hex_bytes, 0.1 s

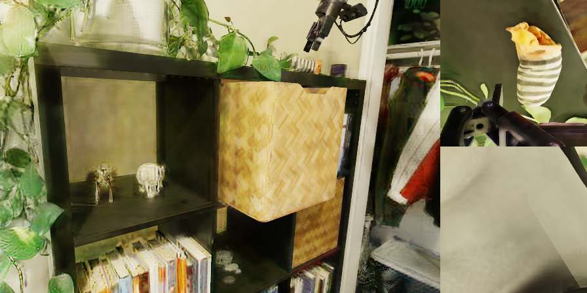R 302 -157 960, -33 94 11, -1 11 -99, 88. Camera -79, 1 19 98, 100 -3 0

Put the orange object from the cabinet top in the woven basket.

81F8038697FD7FD7EC00B
